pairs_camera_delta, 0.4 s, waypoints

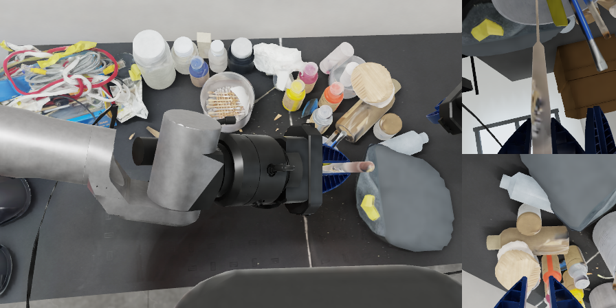R 309 -66 715, -14 12 98, -72 67 -19, 17. L 166 20 698, 80 0 60, -3 -100 4, 14. Camera 885, 0 -23 -97

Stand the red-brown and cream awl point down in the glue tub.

R: position x=+0 y=+0 z=+0 grip=+1 | L: position x=-11 y=+7 z=+47 rotation rx=-0.5 ry=-0.2 rz=-0.1 grip=-14
